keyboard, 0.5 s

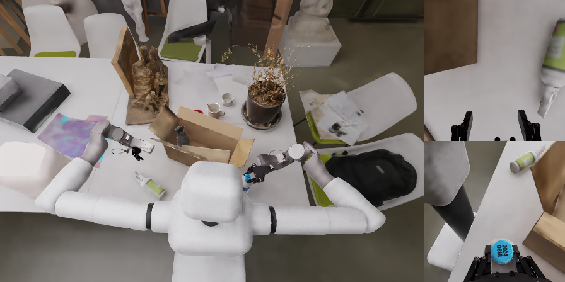R 182 992 363, -76 62 -23, -27 2 96, 30. L -345 1050 526, 28 96 7, -35 17 -92, 68. Camera 1215, 1 87 49, 100 -1 0

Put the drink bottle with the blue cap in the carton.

R> x30 L> d1 f29 s51 k8 e6 j1
